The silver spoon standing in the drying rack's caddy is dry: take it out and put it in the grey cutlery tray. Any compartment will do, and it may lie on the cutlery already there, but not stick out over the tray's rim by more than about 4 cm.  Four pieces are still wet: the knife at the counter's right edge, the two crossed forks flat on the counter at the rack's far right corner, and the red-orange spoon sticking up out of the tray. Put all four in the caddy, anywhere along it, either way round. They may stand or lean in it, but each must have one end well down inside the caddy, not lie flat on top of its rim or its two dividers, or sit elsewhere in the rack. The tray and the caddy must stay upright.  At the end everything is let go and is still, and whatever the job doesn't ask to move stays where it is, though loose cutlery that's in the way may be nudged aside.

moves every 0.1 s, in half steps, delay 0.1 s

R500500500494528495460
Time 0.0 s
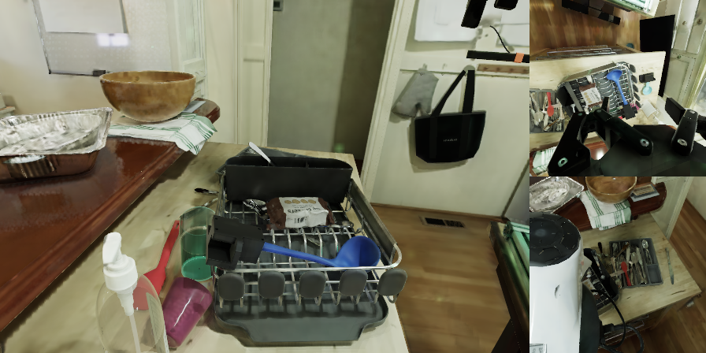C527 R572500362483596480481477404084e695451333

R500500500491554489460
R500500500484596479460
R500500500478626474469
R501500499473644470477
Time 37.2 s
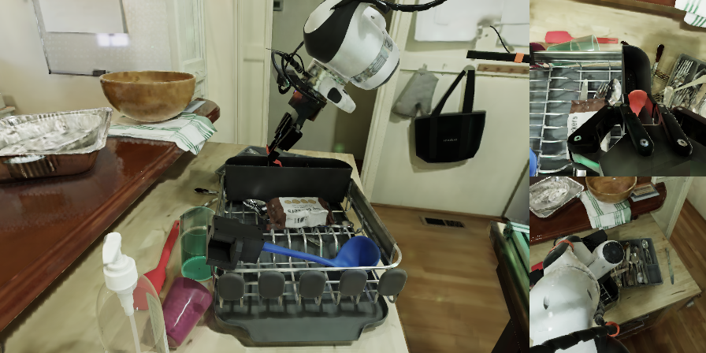C527 R506572416449586497496501600029e614451362

R492510506
R490506507501500501517
R490506507501500501517
R489506506501500501517
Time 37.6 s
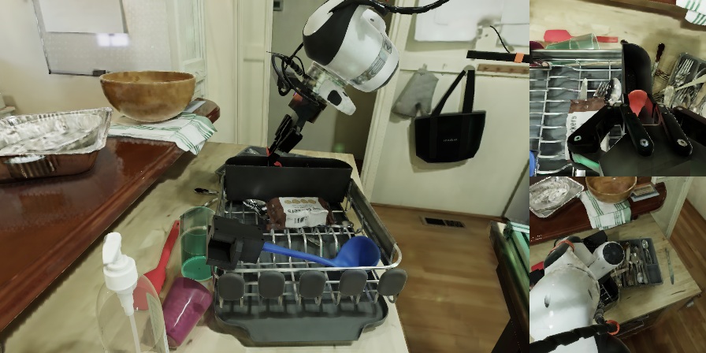C527 R506572416449586498496500600034e614451362

R490506505500500500511
R490504505
R490502505
R494500503
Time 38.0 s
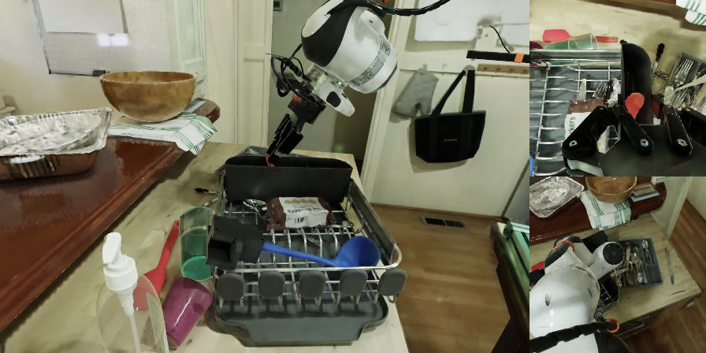C527 R505573416449586498496500600045e613451363

hold
hold
hold
hold
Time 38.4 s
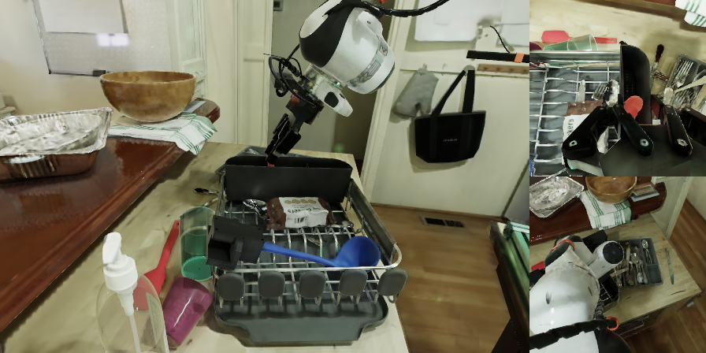C527 R504573417448586498496500600045e613452363

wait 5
R511470500
R521440501
R506420517497504494485
R490408529495508490485
R465434538494514486487
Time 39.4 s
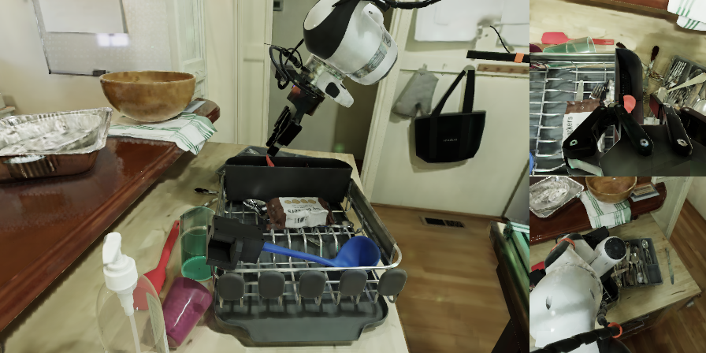C527 R505567420450586498496500600039e614451363

R442466545494516483500
R428498548495516482500
R419526553496516480500
R410544556498518479500
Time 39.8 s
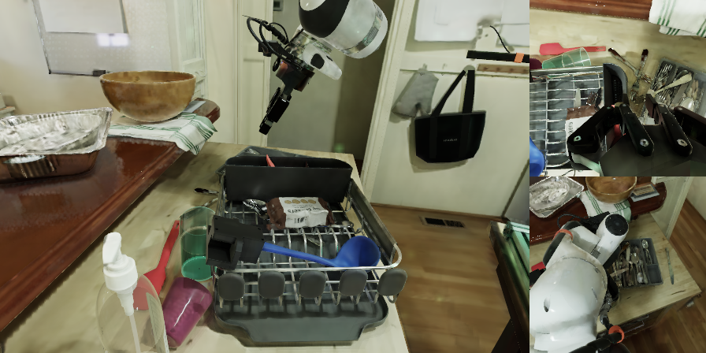C527 R500559426456590499503503600030e613452363

R409548558498518479500
R409558555499516480500
R410564550499516480500
R416564545501514482500
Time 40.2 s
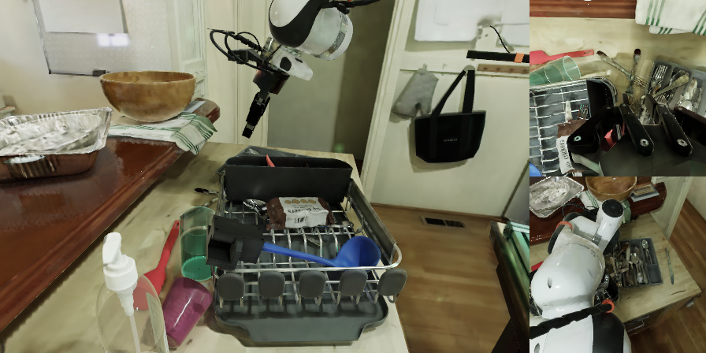C527 R490565434465593500512505599030e601462367

R421574536502514483500
R426582527502514486500
R434580521502512486500
R440584515504512487500
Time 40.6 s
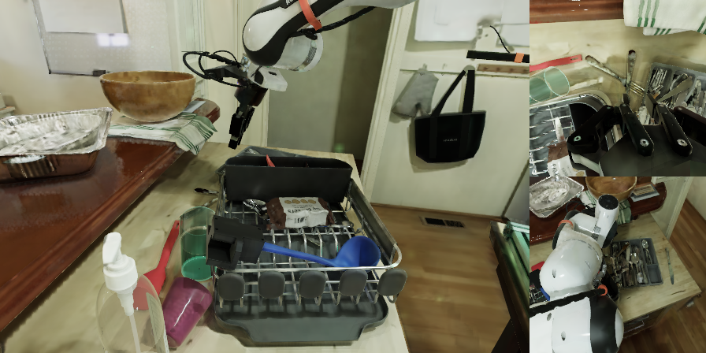C527 R480577438473596501520504598030e590476371

R442586512504510487500
R448580509504510490500
R452576508504508490500e452610499
R456568506504508493500e457604496
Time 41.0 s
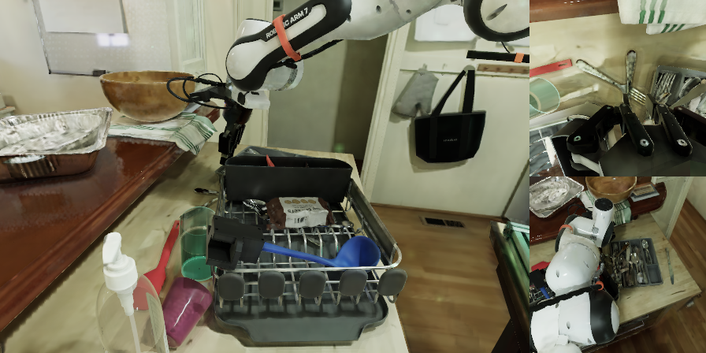C527 R476588439478598502525503597030e584488373

R459556503503506494500
R459546497503506497500
R462538497
R469522498
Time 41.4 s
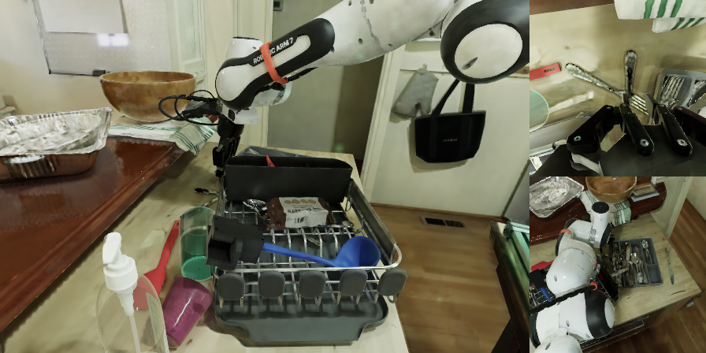C527 R473597440482598504528501596030e580499373

R473518497500504500500
R476514497e489554498
R477516498499504499500e489554498
R477518498
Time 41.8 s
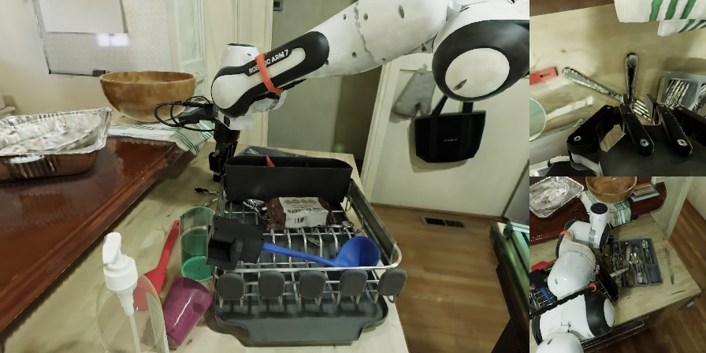C527 R472600441483598504529501596030e579504373

R476520494
R476520494
R479514494
R481506494
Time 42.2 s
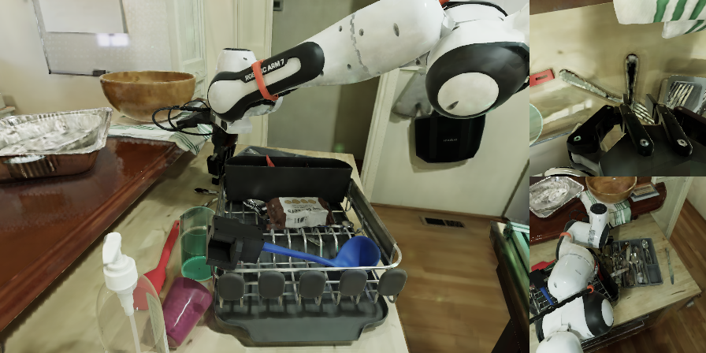C527 R470603441484599505529500596030e578509373

R484502496
R487498496
R487498496
R487498496
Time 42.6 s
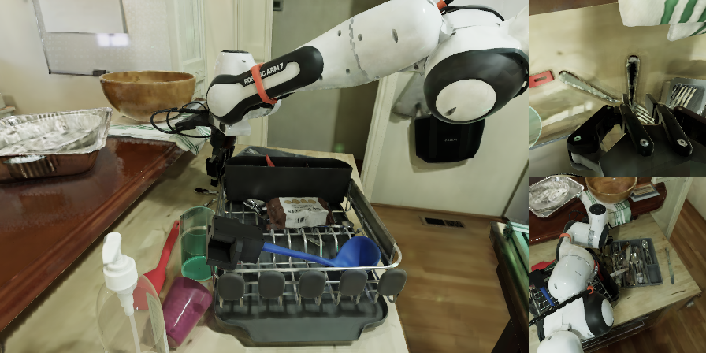C527 R470603441484599505529500596030e578511373

R490500496
R493500499
hold
hold
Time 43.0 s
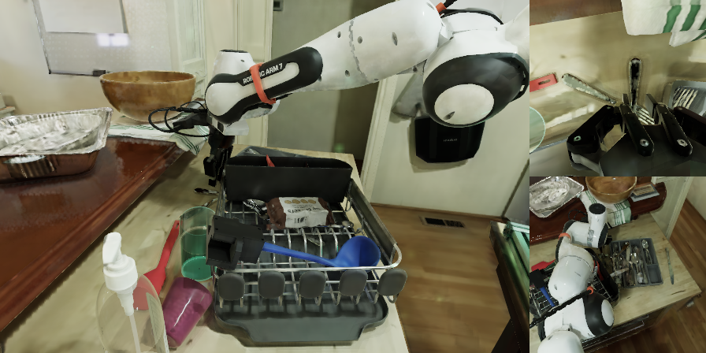C527 R468603440484599505530501595030e578512374

hold
hold
hold
hold
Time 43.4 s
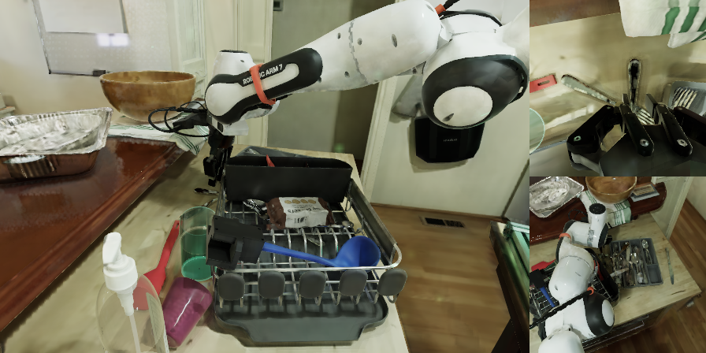C527 R468603440483599505530501595030e578513374

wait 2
R500516500
R499528501
R499532501
R497534503
R494530503
R492526503
